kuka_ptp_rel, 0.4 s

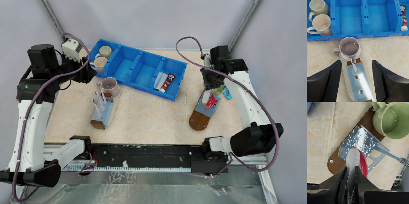R joints 8 74 77 -65 5 -5, 273 -286 221, 46 -2 -89, 18 -98 11, 14. L joints -2 53 75 -49 20 9, 264 245 345, 82 -37 -43, -40 -92 1, 48. Camera -184 -14 874, 49 -1 -87, 1 -100 2

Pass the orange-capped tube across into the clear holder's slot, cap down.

R: PTP_REL {A1 -5.88, A2 -4.90, A3 -10.96, A4 10.34, A5 -8.55, A6 -3.39}
R: GRIP(0.0)
L: GRIP(48.1)
